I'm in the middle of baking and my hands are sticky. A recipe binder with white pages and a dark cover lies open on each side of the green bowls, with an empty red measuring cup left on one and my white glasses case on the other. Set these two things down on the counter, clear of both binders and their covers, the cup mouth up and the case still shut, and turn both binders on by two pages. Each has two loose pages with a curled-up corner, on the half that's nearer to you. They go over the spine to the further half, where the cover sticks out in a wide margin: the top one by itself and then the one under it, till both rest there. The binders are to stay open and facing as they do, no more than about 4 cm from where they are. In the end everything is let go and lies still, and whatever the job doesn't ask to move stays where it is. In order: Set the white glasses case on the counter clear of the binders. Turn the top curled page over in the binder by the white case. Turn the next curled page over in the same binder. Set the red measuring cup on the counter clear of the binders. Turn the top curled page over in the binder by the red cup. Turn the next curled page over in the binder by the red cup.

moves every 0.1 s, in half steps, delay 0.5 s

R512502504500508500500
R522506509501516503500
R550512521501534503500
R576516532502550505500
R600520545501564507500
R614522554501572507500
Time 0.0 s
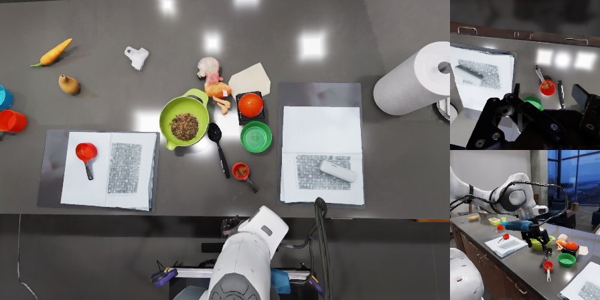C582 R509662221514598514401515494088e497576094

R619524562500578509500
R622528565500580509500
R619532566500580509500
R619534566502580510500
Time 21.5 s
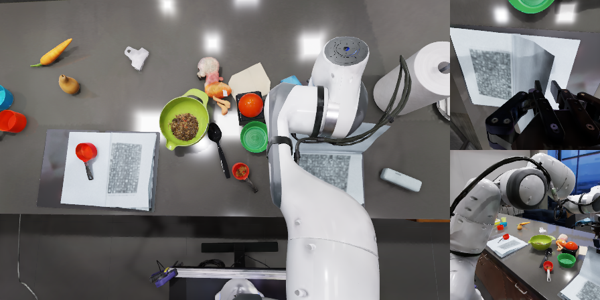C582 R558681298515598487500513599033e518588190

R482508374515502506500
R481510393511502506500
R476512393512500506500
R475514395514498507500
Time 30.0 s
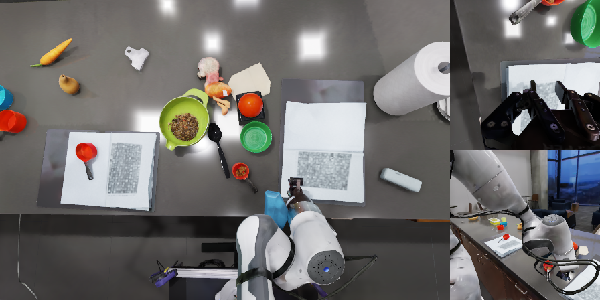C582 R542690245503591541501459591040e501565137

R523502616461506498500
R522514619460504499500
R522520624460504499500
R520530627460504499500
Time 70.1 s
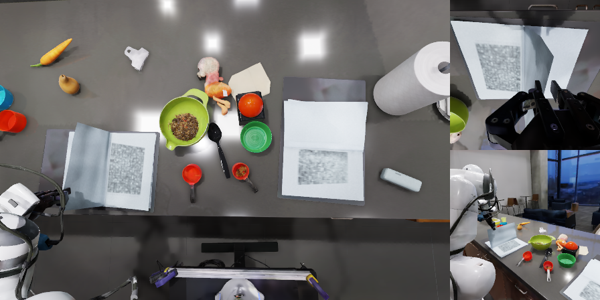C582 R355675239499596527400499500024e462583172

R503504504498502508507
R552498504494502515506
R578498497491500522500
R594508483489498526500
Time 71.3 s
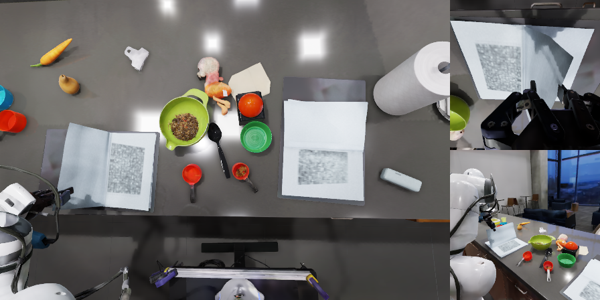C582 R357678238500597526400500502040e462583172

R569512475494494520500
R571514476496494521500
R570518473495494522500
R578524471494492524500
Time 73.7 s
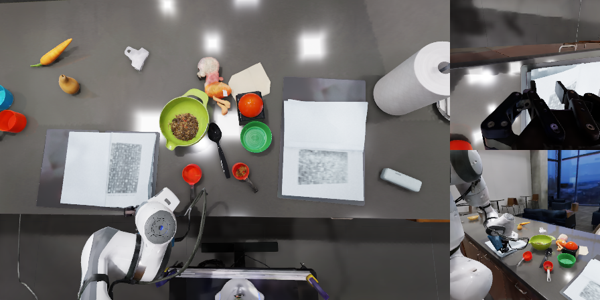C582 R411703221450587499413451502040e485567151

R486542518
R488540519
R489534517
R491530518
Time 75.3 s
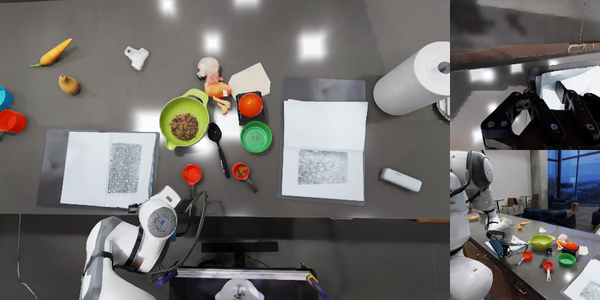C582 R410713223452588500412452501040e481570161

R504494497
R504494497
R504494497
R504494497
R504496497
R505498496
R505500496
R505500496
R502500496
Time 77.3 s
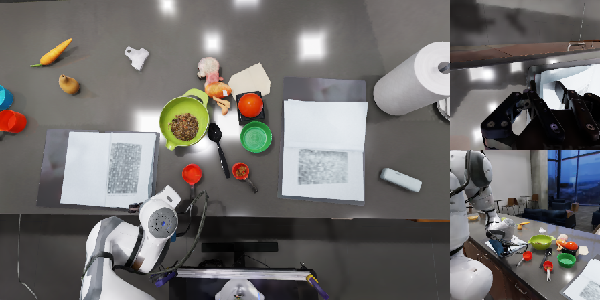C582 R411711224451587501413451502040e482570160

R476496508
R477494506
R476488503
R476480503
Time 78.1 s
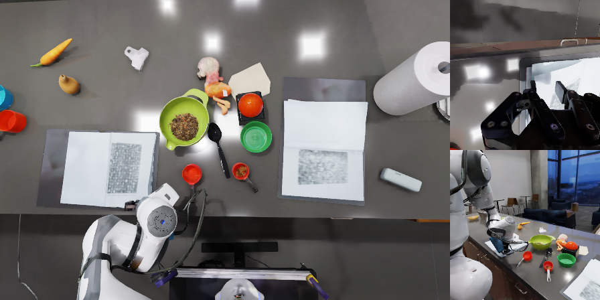C582 R408707226449586503414449502040e482569158

R464446500
R462444499
R458442499
R454442498
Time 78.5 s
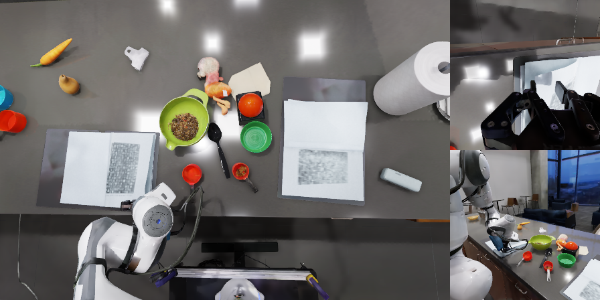C582 R406703226448586502414448503040e483569156

R446440499501500498500
R442440499503500495500
R435438500506504492495
R428438501510506489495
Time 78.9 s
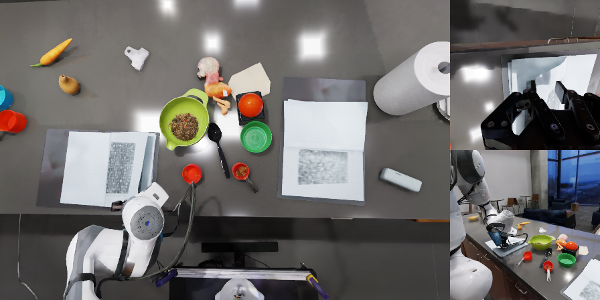C582 R402695227448586502414448502040e484567152

R419442505513508484491
R411446510515508479494
R426462512511508483500
R418470514512508481494
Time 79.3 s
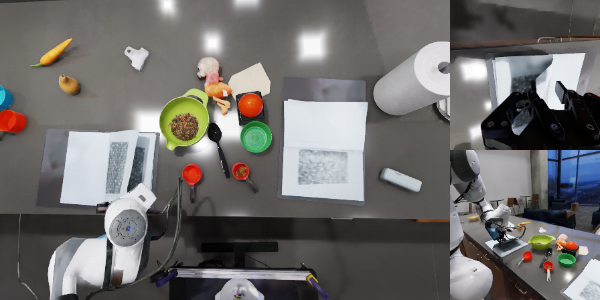C582 R395687227450586504414449502039e485567148

R412478518512508477494
R414486519509506478500
R400494518507506477500
R393502519508506475500
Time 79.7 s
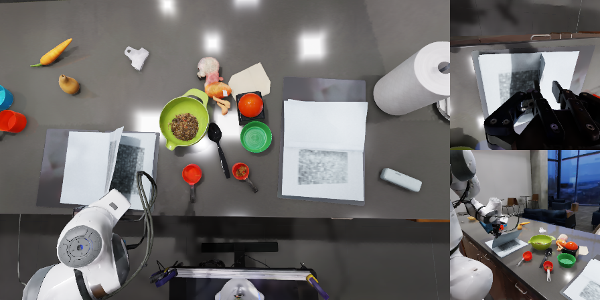C582 R385678226459590511409458501029e484567146

R399506522507506477500
R391516520508504475500
R387524523509504473500
R397526525508504475500
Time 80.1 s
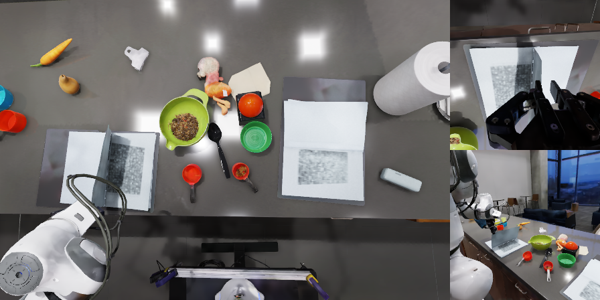C582 R376673226470593520405469501023e482568149

R391536527511504474500
R390546531512504472500
R399548531513504475500
R395558529513504475507
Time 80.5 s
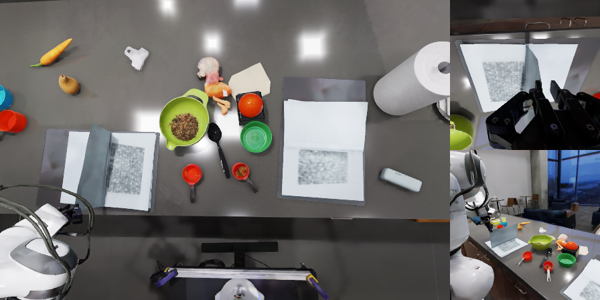C582 R365672226483595526402482501023e475571158

R394566531514504473507
R404564529515504476505
R407538524513502480512
R411510519512502481512
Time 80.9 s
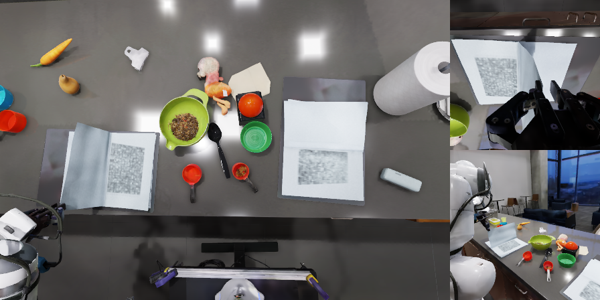C582 R353674226495595531400494501023e464579166

R451476517506502492515
R487452516503500499506
R533456519499498506500
R568466517495496509500
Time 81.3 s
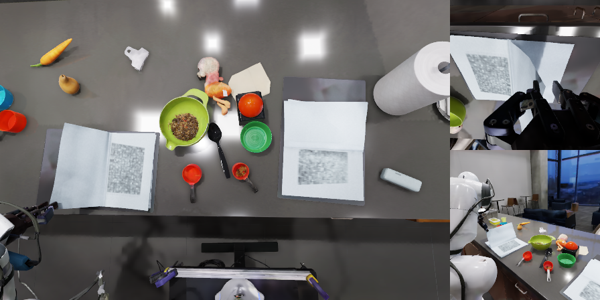C582 R342679227505594535400505501032e452589171

R589476510491494513500
R580490503493494510500
R588500496492494512492
R590506490491492513492
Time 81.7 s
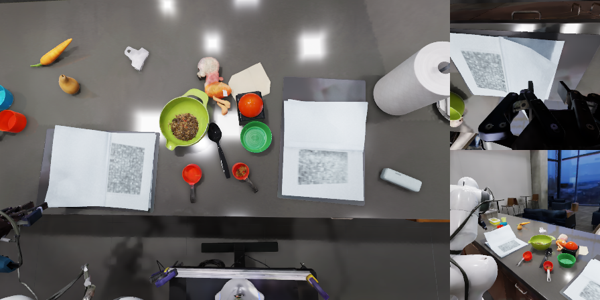C582 R337673228506593536400505503047e449592171

R599508488490492515495
R585508492494492512500
R588514491494494512500
R588520487492494516500
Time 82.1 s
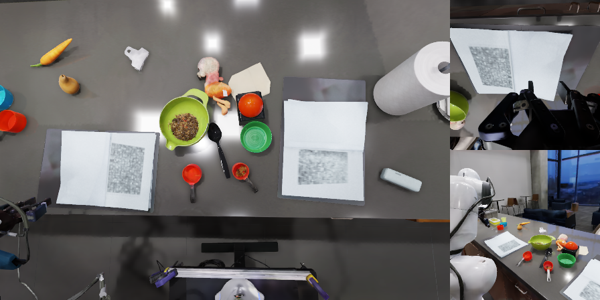C582 R348668231500595532400499503045e459583169

R593528485491494518500
R579524491494494515500
R582528490495494513500
R579532487494494515500
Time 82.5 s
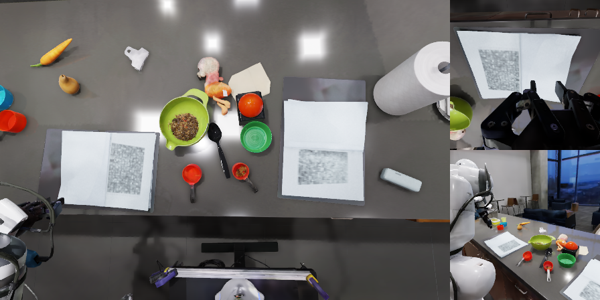C582 R360668231493596527400492502040e470575164

R584538485494494517500
R570530491497494514500
R573532493497494514500
R575532494496494516500
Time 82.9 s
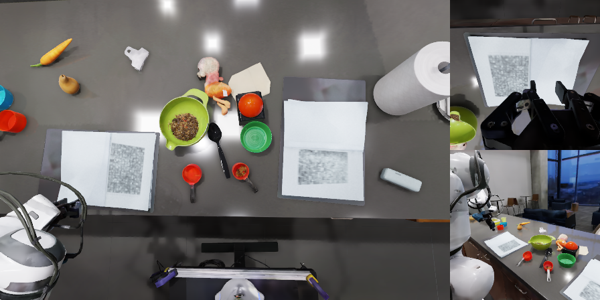C582 R372671230485596522401485501040e477570157

R584536494495494518500
R570528500498496512500
R568534499500496513500
R564542495498496517500
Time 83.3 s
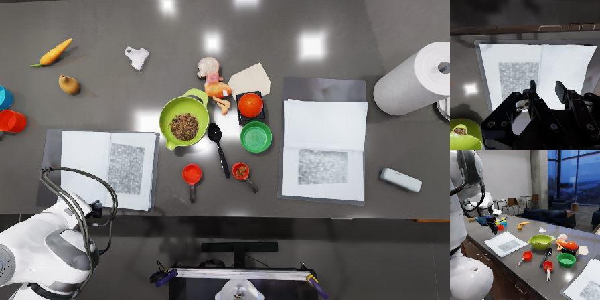C582 R382676228478596516403477501040e482568151

R567552492495496518500
R555544494497496514500
R547550493497494514500
R539558491496494516500
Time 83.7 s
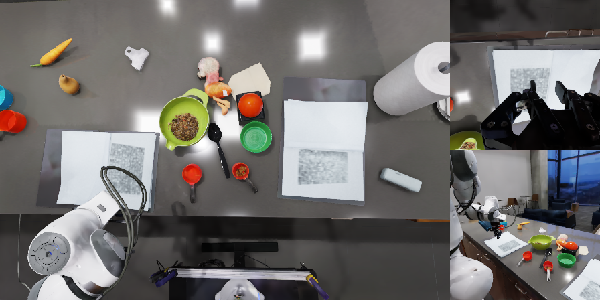C582 R393682227471595512404470501040e485566146

R540570487495494518500
R531560493498496512500
R523564499497496510500
R515562501497496510500
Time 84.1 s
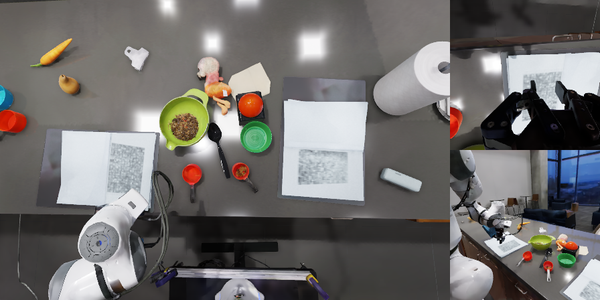C582 R403689225463593507407463503040e487566145

R511562501497496510500
R504562505500496504500
R498558508
R493550510
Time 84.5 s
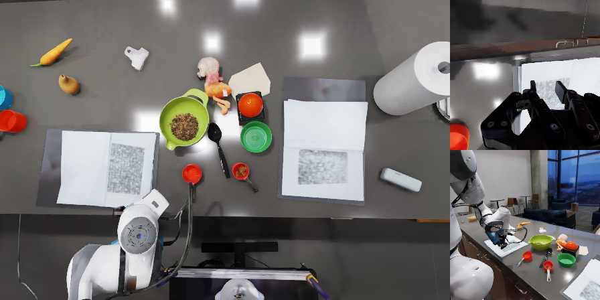C582 R409697222455589503411455503040e487566147

R489540512
R485534515
R482532518
R482534518
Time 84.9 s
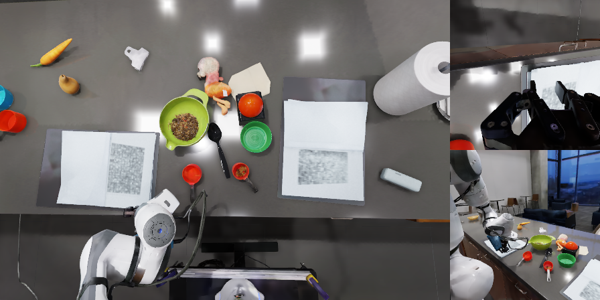C582 R412704221451587501413451504040e485567151

R482536518
R484534519
R485530519
R486524518
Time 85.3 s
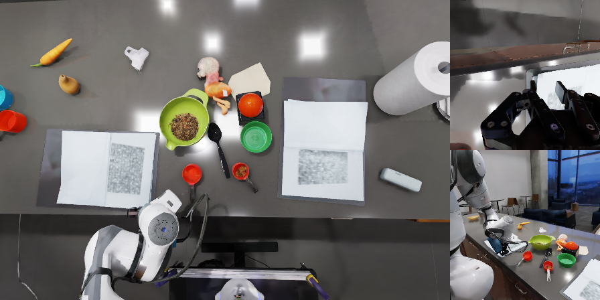C582 R412707220451587500413451503040e484568154

R486520518
R487518516
R487516516
R491516513
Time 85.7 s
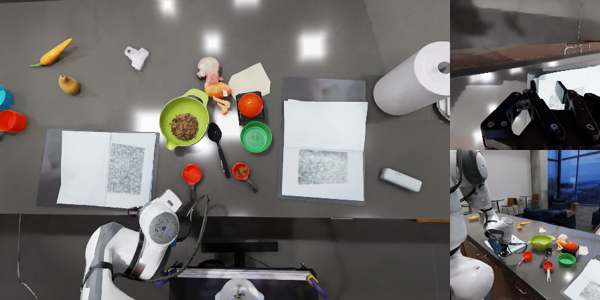C582 R411710220451587500413451503040e483569156

R494514511
R498508508
R500502504
hold
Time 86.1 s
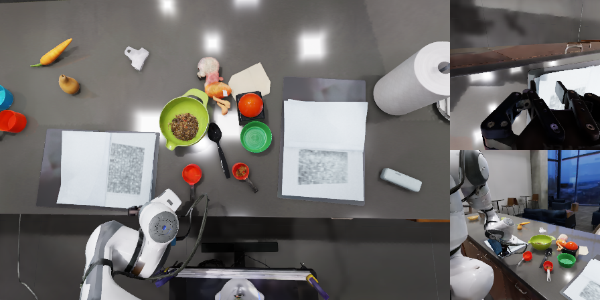C582 R410710221451587501413451503040e482569158

R501494498
R502494496
R502494496
R502494496
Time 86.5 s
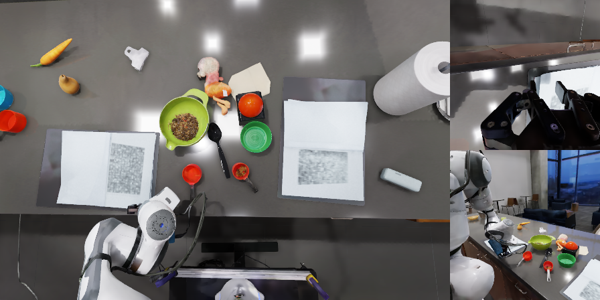C582 R410713222452588501412452502040e480570160

R502494496
R502494496
R504494497
R504496497
R504496497
R505498496
R505500496
R503500495
R502500496
